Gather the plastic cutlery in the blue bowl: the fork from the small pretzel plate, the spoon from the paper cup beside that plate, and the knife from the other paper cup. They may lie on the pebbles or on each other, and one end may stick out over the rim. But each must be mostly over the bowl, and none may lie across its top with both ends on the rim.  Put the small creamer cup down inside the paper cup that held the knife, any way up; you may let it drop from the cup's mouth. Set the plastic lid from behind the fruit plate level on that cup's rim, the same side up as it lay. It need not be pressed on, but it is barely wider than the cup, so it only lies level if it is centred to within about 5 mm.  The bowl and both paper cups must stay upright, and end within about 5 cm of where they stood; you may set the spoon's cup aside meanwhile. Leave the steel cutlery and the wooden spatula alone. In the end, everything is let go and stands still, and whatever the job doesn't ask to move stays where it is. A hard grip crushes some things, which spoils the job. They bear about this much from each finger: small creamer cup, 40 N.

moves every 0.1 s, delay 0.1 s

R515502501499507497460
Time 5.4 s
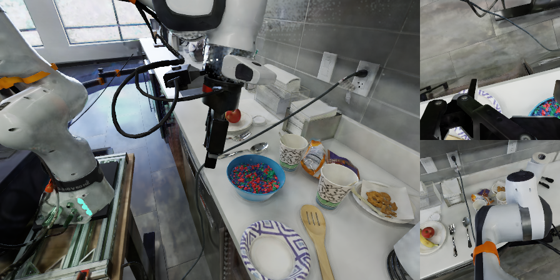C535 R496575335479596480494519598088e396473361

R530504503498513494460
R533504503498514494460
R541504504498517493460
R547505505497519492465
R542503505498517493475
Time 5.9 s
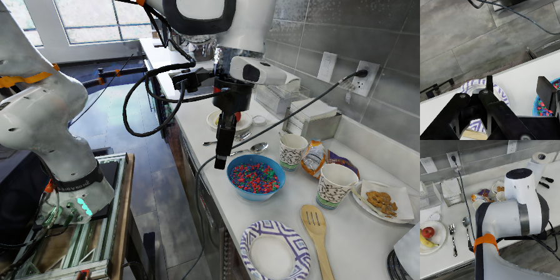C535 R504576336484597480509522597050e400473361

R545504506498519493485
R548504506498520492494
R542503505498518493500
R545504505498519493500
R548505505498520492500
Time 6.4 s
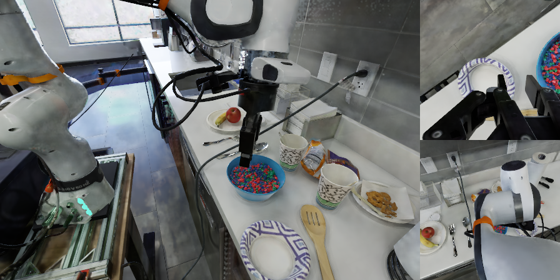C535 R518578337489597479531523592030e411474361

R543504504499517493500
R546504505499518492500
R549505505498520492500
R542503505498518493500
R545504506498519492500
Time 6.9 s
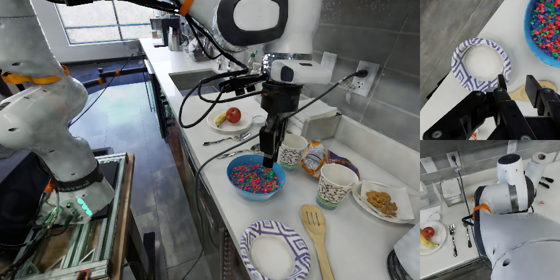C535 R532579338495597478553521582030e421476362

R549505506498520492500
R543504505498517493500
R546504505497518493500
R549505505496519492500
R543503504496517493500
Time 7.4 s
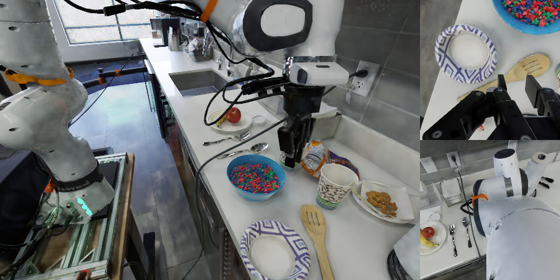C535 R546581339499597477572517568030e431480362

R547504503496517492500
R550504502495519491500
R544503501496517493500
R545504501495517493500
R544504500495517493500
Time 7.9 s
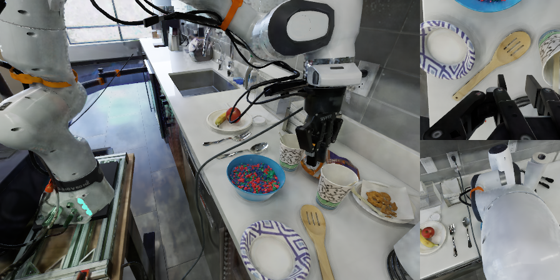C535 R560583341504597474586510550030e441486363

R542503500495517493500
R532502499496512495500
R528501499496510496500
R524499498496510497500
R522498499496509497500
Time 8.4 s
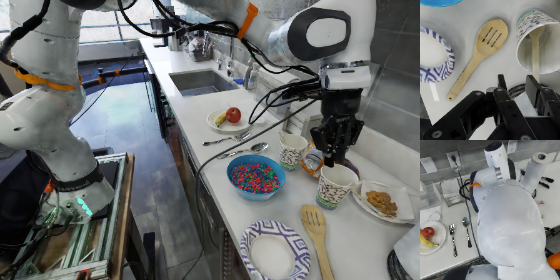C535 R571585342507596471593504536030e449492365

R520499499496508498500
R517499499496507499500
R514499499497507499500
R513499499497507500500
R513499499497507500500
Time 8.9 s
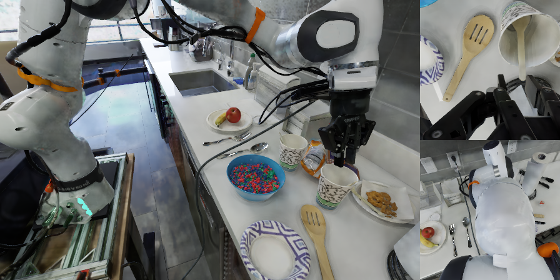C535 R577585342509595469596500528030e454496366

R512498499497506500500
R509498499497504500500
R506498499497503500500
R503498499498503501500
R502498499498502501500
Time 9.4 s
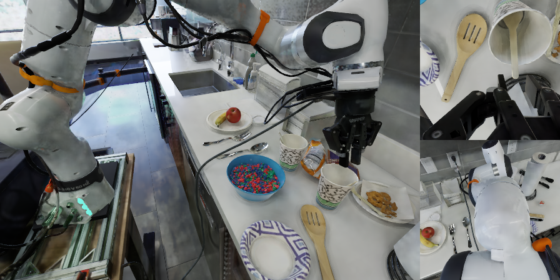C535 R580585342509594468597499525030e456498366

R501497499498502501500
R501498499498502501500
R501498499
hold
hold
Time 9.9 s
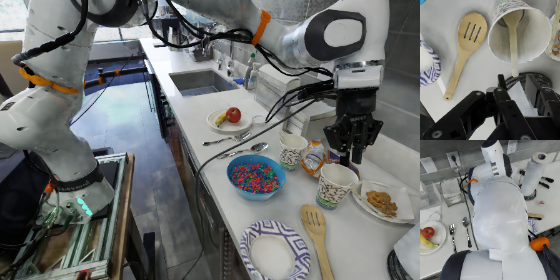C535 R580585342508594467597500523030e457499367

hold
hold
hold
hold
hold
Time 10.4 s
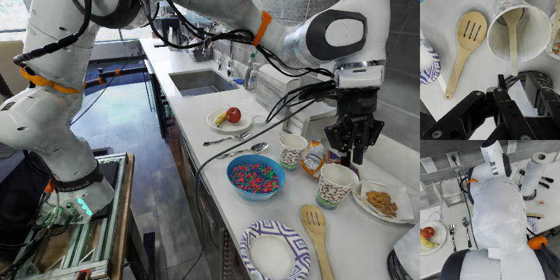C535 R581585342507594466597500522030e458500367

hold
R502510498500501500500
R505519496500503500500
R507525495500504500500
R509526495500504500500
R511523495500503499500
R510515497
R509511497
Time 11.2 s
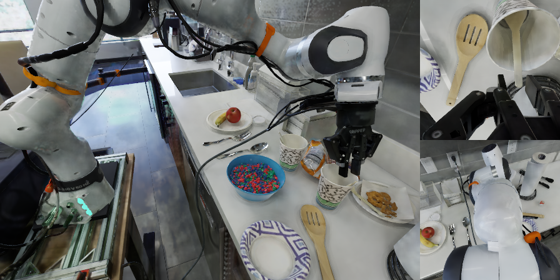C535 R581593340504594465598502518030e461503367

R508509497
R507509497
R507510496
R507511496
R506511496
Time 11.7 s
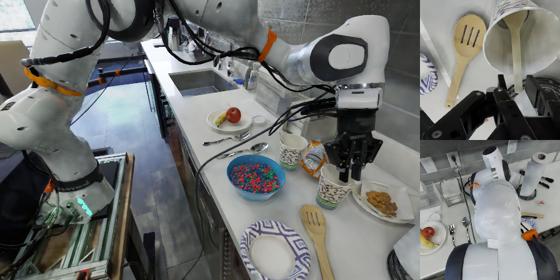C535 R582596339504593464598503517030e462505367

R506508497
R506506498
R505503499
R505502499
R505502499
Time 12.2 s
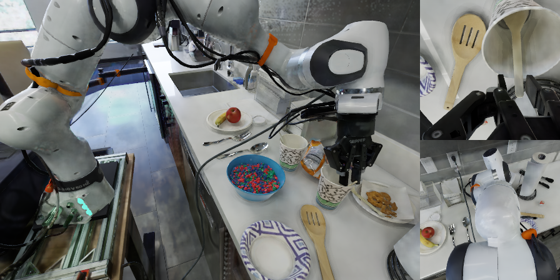C535 R582598339504593464598503517030e463506367

R505502499
R504502500
R502503501
R501502502
R500502503
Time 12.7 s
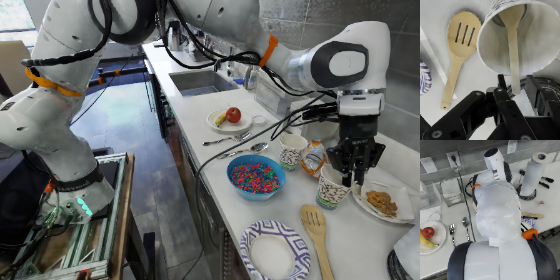C535 R584598338506593464598501518030e463506367

R499501503
R499500503
hold
hold
hold
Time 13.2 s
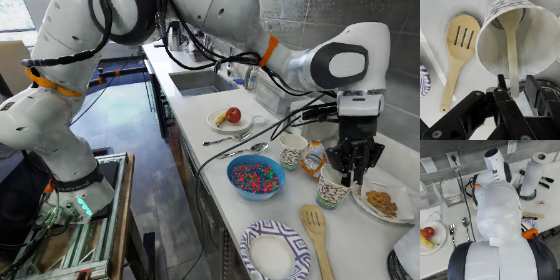C535 R584598339506594466598500518030e463506367

hold
hold
R499499500500500501470
R499499500500500501470
R499499500500500501473
R499499500500500501483
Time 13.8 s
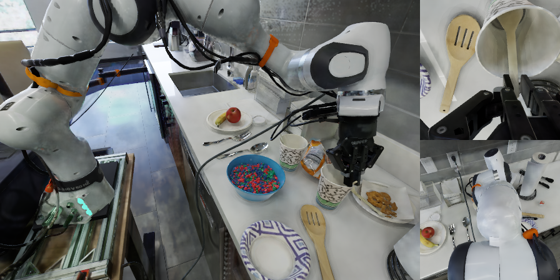C535 R584598339506594466598500517012e463506367

R499499500500500501491
R499499500500500501491
R499499500500500501491
hold
hold
hold
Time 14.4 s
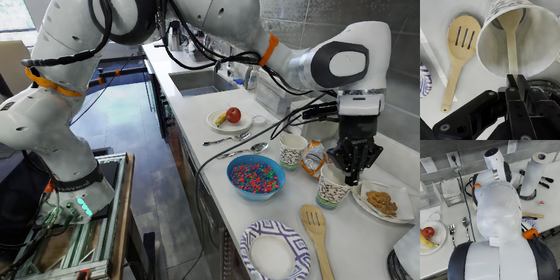C535 R584598339505594466599501517008e463506366

hold
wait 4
R501485496
R501468492
R499455487507499497491
R496448483515499493491
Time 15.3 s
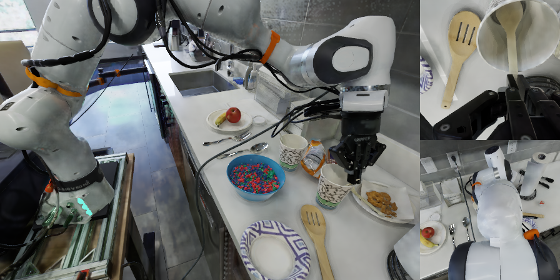C535 R584594338505594466598501518008e462506365

R491446478521498491491
R487446475524498490491
R480462481525498493491
R475480489525498497491
R469502500524498503491
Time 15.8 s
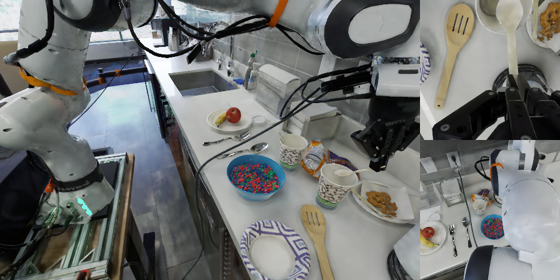C535 R584576329514599494598487518008e456499356

R465516506524497507491
R462525512523497509491
R460528515522497510491
R460528518516499508491
R460528521511500507491
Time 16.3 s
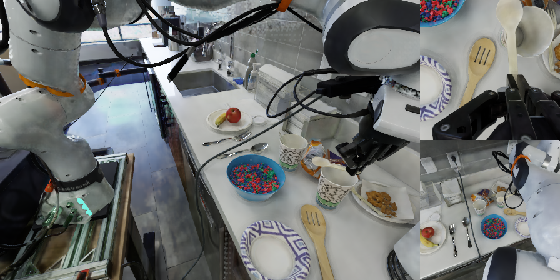C535 R572581331505597525598490518008e453497348

R458526525507501506491
R463518522504501505491
R460514522502501504491
R458514521502502503491
R454517523502502503491
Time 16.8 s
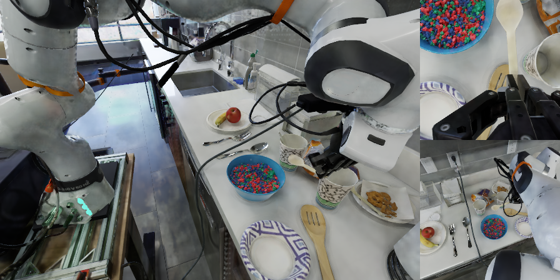C535 R561589339497593536598496520008e451495348

R461514517501503502491
R460517518501503502491
R461517517501503502491
R461518517501502502491
R464517515501502502491
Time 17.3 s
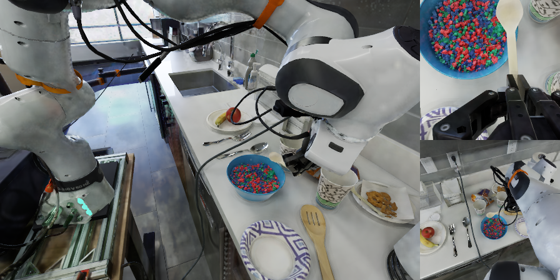C535 R550595347493591541598499520008e446491350

R471513511
R478513506498503500491
R484514502497503499491
R487514500497503499491
R488514500498503499491
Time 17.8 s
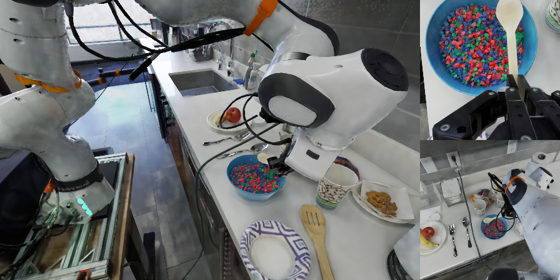C535 R544600351491590543598500520008e444489350

R489513499498503499491
R490512499497503499491
R491513499497503499491
R492513499497502500491
R492510499497502500491
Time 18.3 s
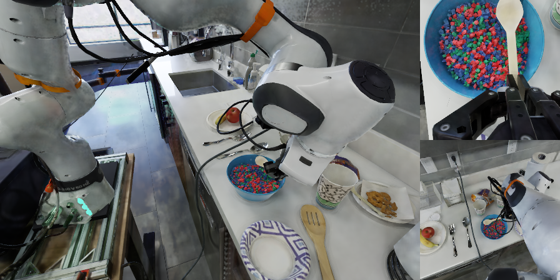C535 R542604351491590543598500520008e444489351

R494508498497502500491
R495507498497502499491
R495507498497502499491
R495507498497502499491
R495506498497503500491
